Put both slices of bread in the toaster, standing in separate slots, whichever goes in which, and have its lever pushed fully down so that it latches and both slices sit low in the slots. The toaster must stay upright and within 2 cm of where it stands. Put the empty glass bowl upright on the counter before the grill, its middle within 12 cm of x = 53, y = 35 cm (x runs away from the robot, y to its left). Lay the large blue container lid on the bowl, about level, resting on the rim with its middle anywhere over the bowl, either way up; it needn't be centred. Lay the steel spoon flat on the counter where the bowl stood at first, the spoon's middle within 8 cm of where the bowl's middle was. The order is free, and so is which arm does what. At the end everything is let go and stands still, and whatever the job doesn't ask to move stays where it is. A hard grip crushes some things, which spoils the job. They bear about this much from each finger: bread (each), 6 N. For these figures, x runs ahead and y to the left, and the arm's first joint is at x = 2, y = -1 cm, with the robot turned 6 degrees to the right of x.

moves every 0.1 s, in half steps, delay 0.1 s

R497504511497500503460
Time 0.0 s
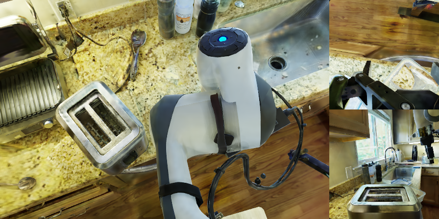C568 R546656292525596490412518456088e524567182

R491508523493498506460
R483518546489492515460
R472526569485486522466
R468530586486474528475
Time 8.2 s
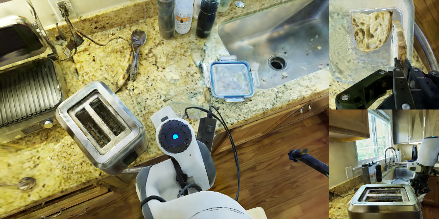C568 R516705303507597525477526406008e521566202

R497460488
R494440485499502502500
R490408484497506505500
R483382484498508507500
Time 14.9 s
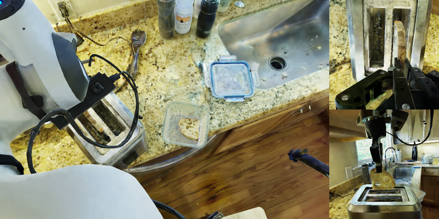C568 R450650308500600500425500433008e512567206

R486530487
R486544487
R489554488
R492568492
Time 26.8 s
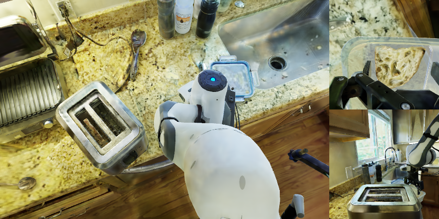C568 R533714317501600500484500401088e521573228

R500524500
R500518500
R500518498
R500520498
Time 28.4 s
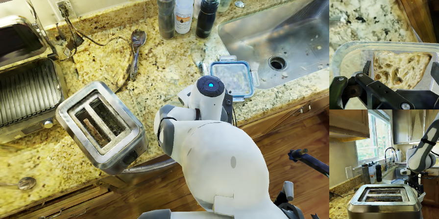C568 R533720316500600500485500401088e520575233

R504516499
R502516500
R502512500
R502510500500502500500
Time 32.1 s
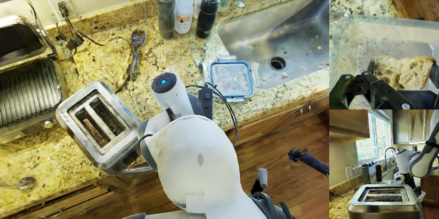C568 R530718315533594495490498401078e514576233

R496440517501490440500
R500420523503486446500
R502402522504482451500
R504366524506476459500
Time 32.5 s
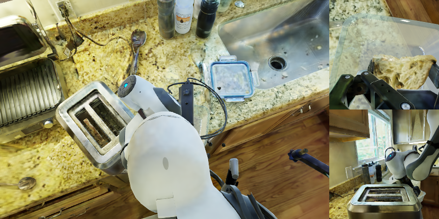C568 R528710315559581495497497400078e509575232

R503336520510470465500
R497312513511466468500
R497348505509474479500
R493346496508472482500
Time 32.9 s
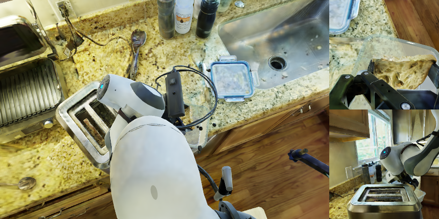C568 R527694319569572504508498400078e509573226

R479350489507468480500
R462340487509464477500
R428344483509462477500
R406352480509460479500
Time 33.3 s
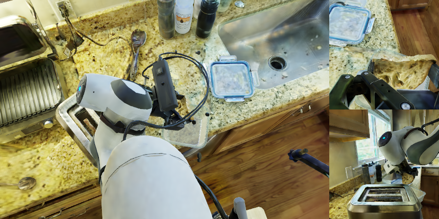C568 R522675319574566515521499402078e512569215

R404380481509464485500
R414404485508468490500
R423422489506472492500
R451438494504480493500
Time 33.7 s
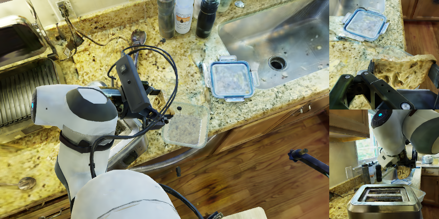C568 R504660317573562530539499408078e514567206

R446444497504480493500
R436446500504480493500
R422444501505478495500
R435448502507482494500
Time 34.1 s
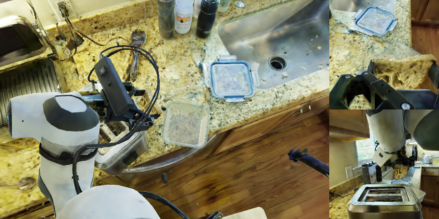C568 R496658316570561536547499411078e514567204

R431454505505482495500
R426460508505482495500
R416466511505480497500
R429470512505484497500
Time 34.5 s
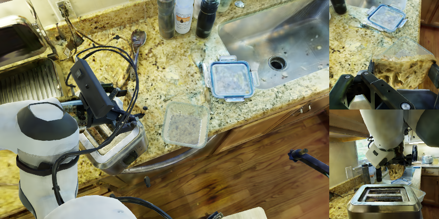C568 R485655315567561543555499416078e513567204

R431478513505484497500
R440482517505486497500
R445484518505486497500
R449482519505488497500
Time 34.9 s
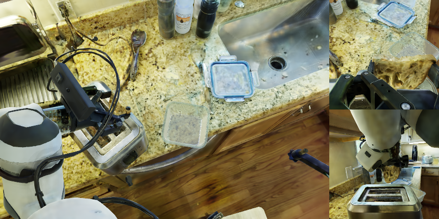C568 R475656315564561547560499420078e510567205

R455482520505488497500
R462478520506490499500
R468478520508490498500
R472478519508490498500
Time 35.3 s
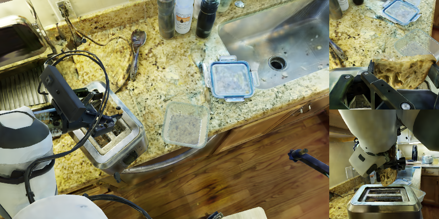C568 R470657315563561549563498422078e508568207

R472480519508490498500
R471480518508492498500
R471480518508492498500
R478478518508494498500
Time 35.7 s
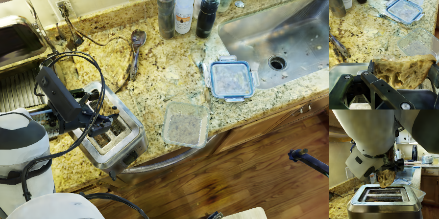C568 R467658315562561550564498424078e507568208

R484476517508494500500
R488474517508494500500
R490472517508496500500
R490470517508496500500
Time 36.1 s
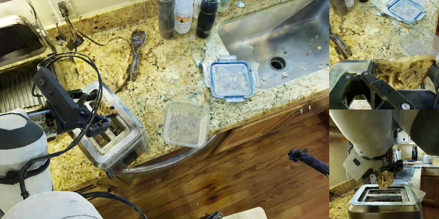C568 R466659315561561550565497424078e506568209

R492470517508496500500
R493476512508496500500
R498484507
R500492502
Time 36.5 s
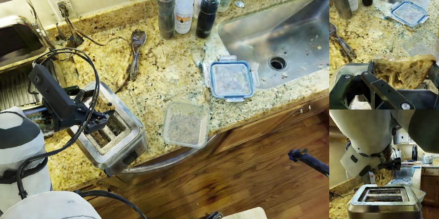C568 R464656317561559553567499425078e506568209

R504496499
R503496497
R503498497
R503500495
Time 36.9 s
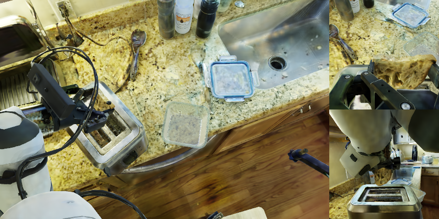C568 R464655318560559554567500426078e506568209

R503502495
R503502495
R503504495
R503504495
R503502497
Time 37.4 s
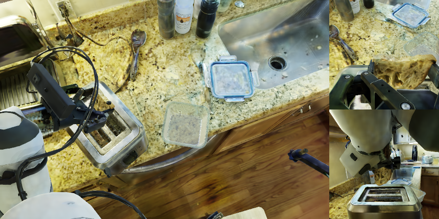C568 R464655318560559554567501425078e506568209

hold
hold
hold
hold
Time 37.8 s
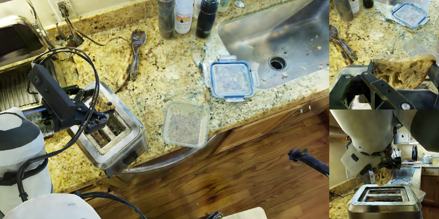C568 R465655317560559554567500425078e507568208

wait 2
R500504502
R503506503
R506518507
R508528508
R506544509
R504558507498502500500
R497568505
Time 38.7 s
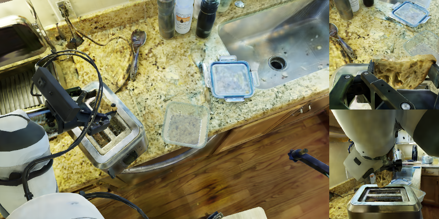C568 R465658317560559555567501426078e506568209

R493572504496502501500
R490568502495502503500
R490560502493502506500
R493542504495502505500
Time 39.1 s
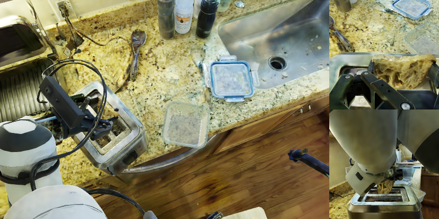C568 R465668316559560553567500426078e504569211

R495536503495502505500
R494534501493502506500
R494536500493502506500
R496530499493504506500
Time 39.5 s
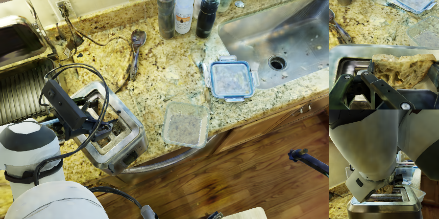C568 R463672316557563553568500427078e503570213

R498530499493504506500
R498530499493506506500
R497532497493506506500
R497530497493506504500
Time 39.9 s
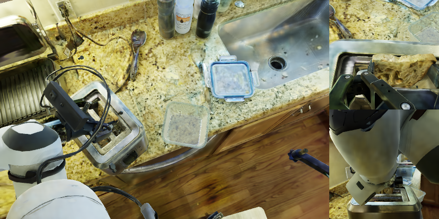C568 R463674316556564553568501427078e503570213

R497530497493506504500
R497528497493506504500
R498524499493506506500
R500520498493506504500
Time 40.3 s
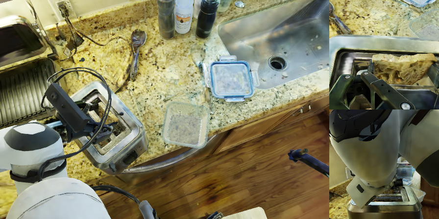C568 R462676315555564553569501427078e502570214

R500516500495506503510
R500516500495506503510
R500516500495506503507
R498512500495504503500
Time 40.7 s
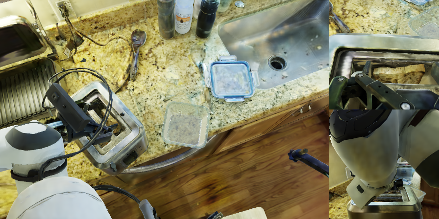C568 R463677315555566551568501427088e502570214

R497508503
R495502503
R495498503
R495498503
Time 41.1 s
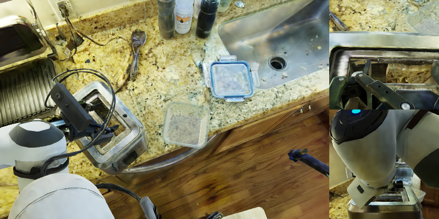C568 R463679315555567549566501425088e502570215

R496498501
hold
hold
hold
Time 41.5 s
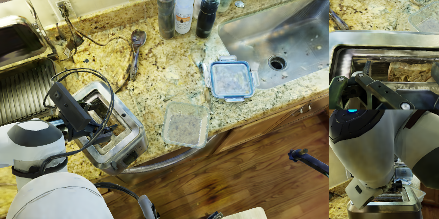C568 R462679315555567549567501425088e502571215

hold
hold
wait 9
R500484498
R497470497
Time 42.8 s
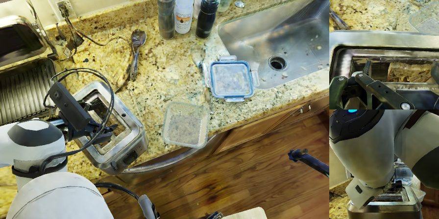C568 R462679315555567549567500426088e502570215

R494444493497504505460
R491420490495506512460
R495406489491512523460
R499402490487516532460
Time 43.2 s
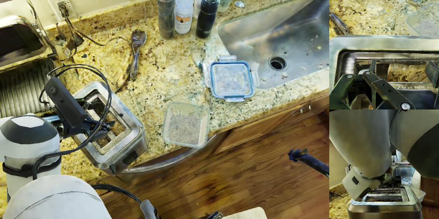C568 R461673315554570546565500424070e503570213

R512414489486522536460
R522426490486526541460
R531442486486530541460
R537454482486532541464
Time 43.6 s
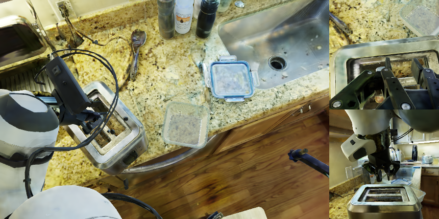C568 R462659312543584532553506415026e510567206

R544462477485534539474
R548468471485536537484
R553474464485538537494
R554478460486540534500
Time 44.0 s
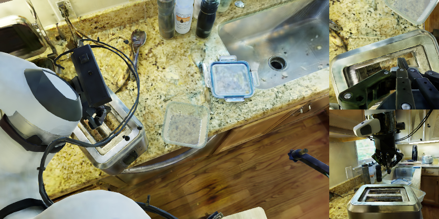C568 R467655309531593520537507407000e516567202

R555482449486540533500
R555486441485542531500
R551490431486546528500
R547492426488550528500
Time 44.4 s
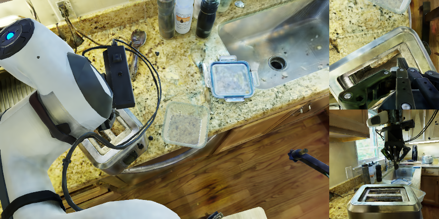C568 R474651303516599504515502401000e522566196

R542496419490552525500
R536500415491554523500
R531512412492558518500
R529524412494560516500
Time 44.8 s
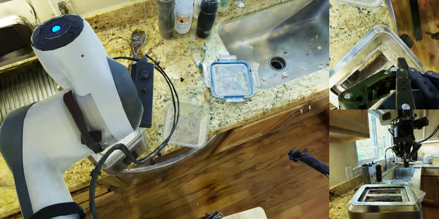C568 R477649294505600496494497400000e527567190

R524544424495560514500
R521562435497560511500
R516580457502562510500
R510594475506564509500
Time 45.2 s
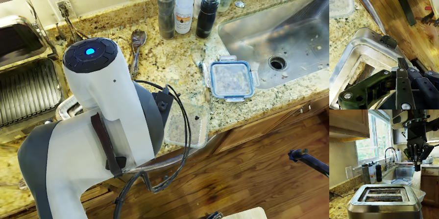C568 R479654283497600491467491406000e531568182

R507602486510562506500
R506606492511562503500
R505608497515556500500
R504608499518550498500
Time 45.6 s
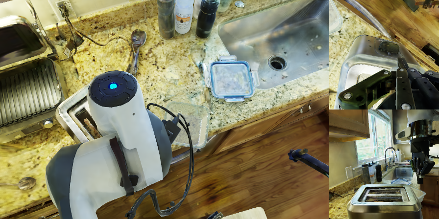C568 R479669282492600497440493420000e530569179

R504580499514534499500
R506576499512524497500
R507576502512518497500
R508580506510514498500
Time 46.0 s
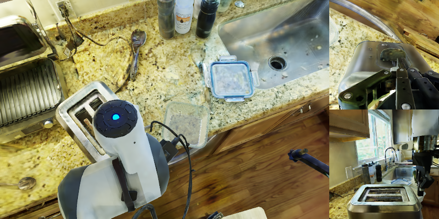C568 R479679281493600502431497428000e529568179

R509584504505510497500
R509580502503508497500
R509570504503506497500
R509560504503506497500
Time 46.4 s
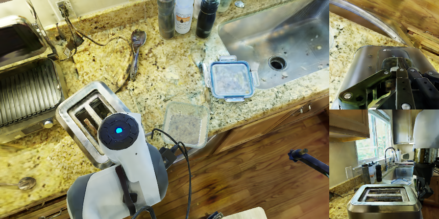C568 R479690282493600505428498430000e526567184

R509554502503506497500
R508548500503504497500
R508542500
R508538500
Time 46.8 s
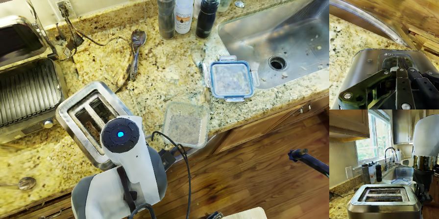C568 R479695282494600505428499431000e524567188

R508534500
R508532500
R508532500
R508526500
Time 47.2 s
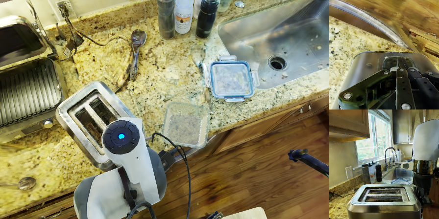C568 R479698282494600505428499431000e523566190

R508520500
R506514500
R506510500
R506508499
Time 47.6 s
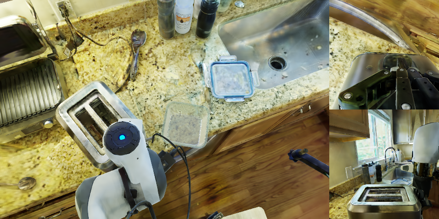C568 R479700282494600505428499431000e522566192

R506506499
R506502499
R504500499
hold
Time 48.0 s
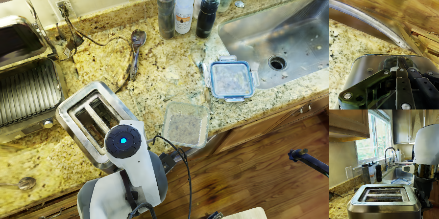C568 R480701282494600506427500432000e522566192

hold
hold
R503490497
R507484494
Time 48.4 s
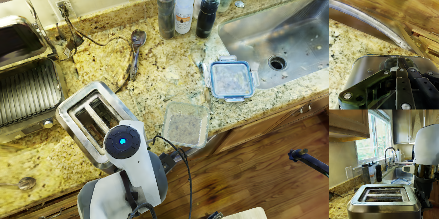C568 R480701282495600506427501432000e522566191

R515456486497506503528
R523432476493510504528
R531398467485520506525
R533370467480528509516
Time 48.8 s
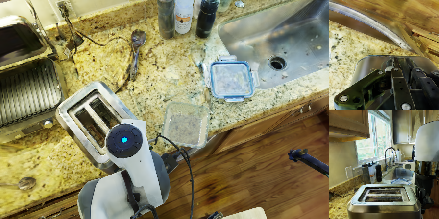C568 R482697281495600505425500434017e524567187

R527356468475536515506
R521354470471540518500
R511362468470544520500
R504370468469546518500
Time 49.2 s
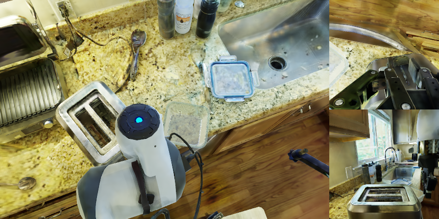C568 R489676277492600495413490452028e529570174

R491378465469546518500
R480384462467546517500
R458400455467546517500
R440412449467546517500
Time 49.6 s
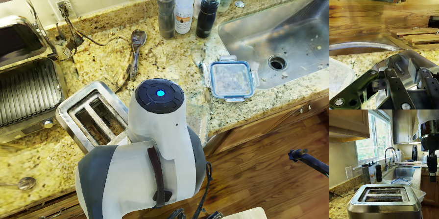C568 R490663273485598487405482473028e531572168

R418440446469546516500
R405460443470544514500
R420474452476532510500
R416490455476530510500
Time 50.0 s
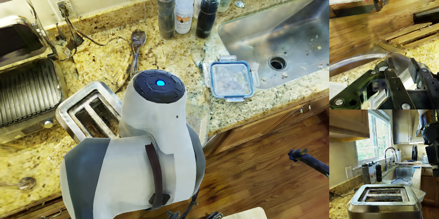C568 R481656267477595481403476499028e530572167

R413502456476532512500
R417508459478528512500
R413520464478530512500
R406526472478532512500
